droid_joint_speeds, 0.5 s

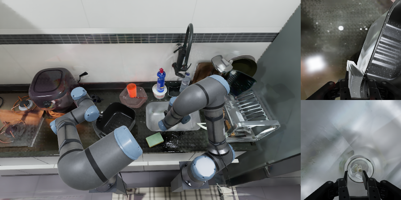R joints -61 -125 -132 -13 90 76, 447 -191 -129, 1 0 -100, -74 -67 -1, 37. L joints -54 -76 -135 -62 88 48, 344 350 112, -2 -5 -100, -23 -97 6, 33. Camera -158 13 1083, 56 -3 -83, -3 -100 1

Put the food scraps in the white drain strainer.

[0.00, 0.00, 0.00, 0.00, 0.00, 0.00, 0.59, -0.32, -0.27, 0.23, 0.03, 0.03, 0.72, 1.00]
